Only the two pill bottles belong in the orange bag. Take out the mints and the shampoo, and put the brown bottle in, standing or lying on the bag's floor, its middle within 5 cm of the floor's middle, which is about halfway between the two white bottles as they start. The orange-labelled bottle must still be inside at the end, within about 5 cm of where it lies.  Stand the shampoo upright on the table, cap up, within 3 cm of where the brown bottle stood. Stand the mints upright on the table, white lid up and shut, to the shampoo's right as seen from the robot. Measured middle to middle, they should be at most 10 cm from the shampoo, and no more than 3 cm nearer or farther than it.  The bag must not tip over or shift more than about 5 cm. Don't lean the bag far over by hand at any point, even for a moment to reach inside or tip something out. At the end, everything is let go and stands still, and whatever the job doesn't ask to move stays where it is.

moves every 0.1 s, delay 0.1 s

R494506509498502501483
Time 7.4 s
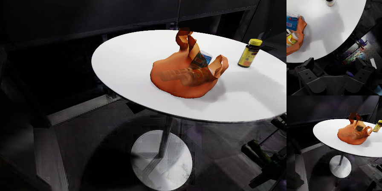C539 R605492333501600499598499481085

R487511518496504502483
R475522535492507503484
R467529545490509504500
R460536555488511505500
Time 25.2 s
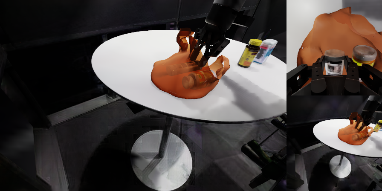C539 R551550363478597492531499405040

R553460528504500490490
R558463530501500499490
R559471539498498510490
R556476545497497514490
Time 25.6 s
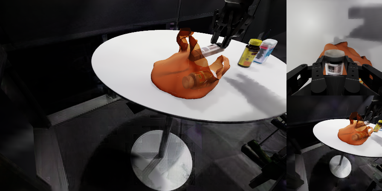C539 R568539372485599494531499405039

R550488555497494513490
R546496559498493509490
R543508562499491505490
R543513562499492505490
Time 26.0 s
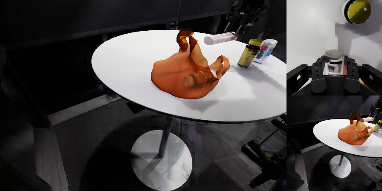C539 R586535391473596489539500408039

R542522561499492505490
R541526559499492505490
R535535549499493504490
R528541540500494503490
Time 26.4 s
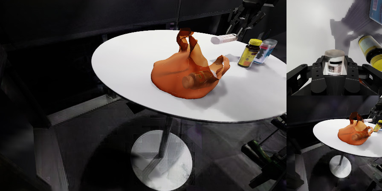C539 R601543412468594484548501412039

R515539523500497502490
R507532512
R501517503
R501508501
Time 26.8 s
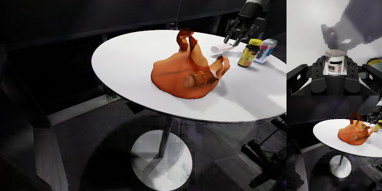C539 R606556420467593483551502414039

hold
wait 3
R500506501
R500512501
R500513501
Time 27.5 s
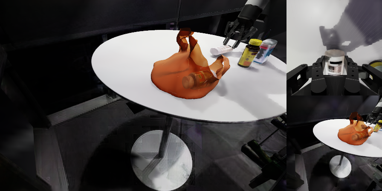C539 R607558421467593483551502414039

R500509500
R500504500500500500517
R500502499500500500517
R500501500500500500517
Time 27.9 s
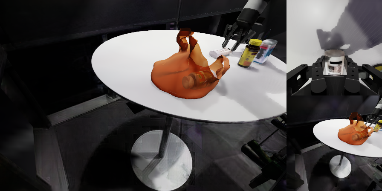C539 R607561421467593483551503414042

R500501500500500500511
hold
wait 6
R504489501
R508477502
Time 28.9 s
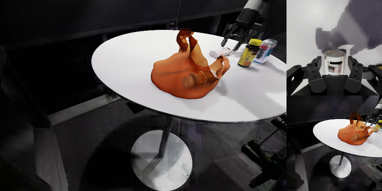C539 R607561421467593483551502414056

R511454493498493501500
R512440482496487503500
R512429467494478505500
R513429460493474506500
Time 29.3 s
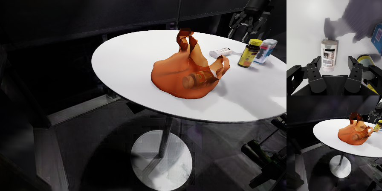C539 R610546417467591475560500420056

R513439451492470507500
R513450448492469507500
R506479459495479505500
R499501473498489502500
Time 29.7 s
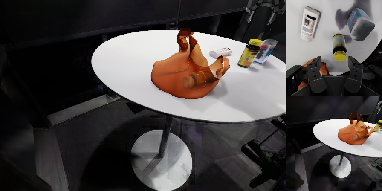C539 R615527400472585455584499446056

R496510488
R497502494
R499495499
R499496499
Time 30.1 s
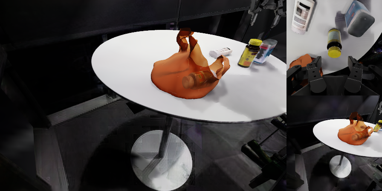C539 R615529395473584452587500451056

R499496499
R499497500
hold
hold
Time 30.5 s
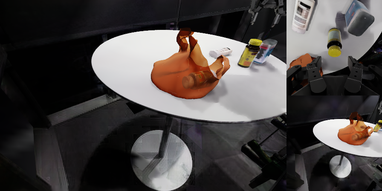C539 R614528395473584452587500451056

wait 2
R496510492
R492520485
R487532478
R486536477
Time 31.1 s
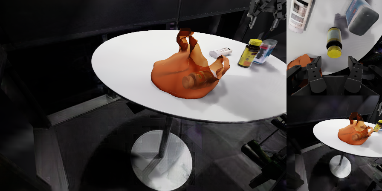C539 R613532391474584452587500451056

R489531481
R492522487
R496510495
R498505497
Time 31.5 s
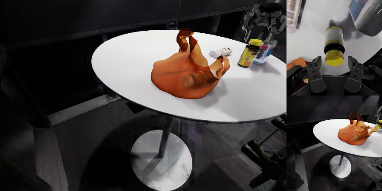C539 R609542385474584452587499451056

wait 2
R500500501
R500499501
R500499501500500500460
R500500500500500500460
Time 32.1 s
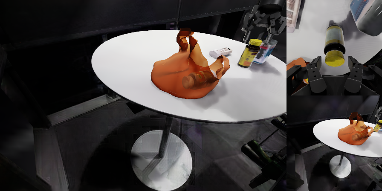C539 R609543385474584452587500451055

R500500501500500500460
R500500501500500500461
R500500500500500500462
R500501500500500500462
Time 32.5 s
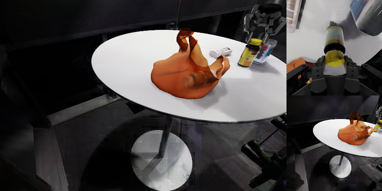C539 R609542385474584453587500451038

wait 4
R498490501
R496480502500501500490
R478470510500507500490
R462467517500513500490
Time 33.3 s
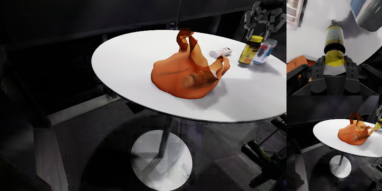C539 R608538386473584453587499450038

R443470523500519500490
R436475522500521501490
R430485510500523500490
R430490498500524500490
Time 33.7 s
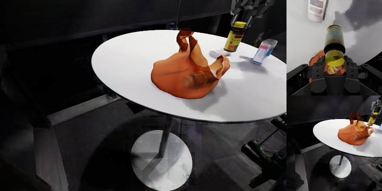C539 R588528393463584460573500432038

R439500471500521500490
R449504454500517500490
R457509446500510500490
R458509453500506500490
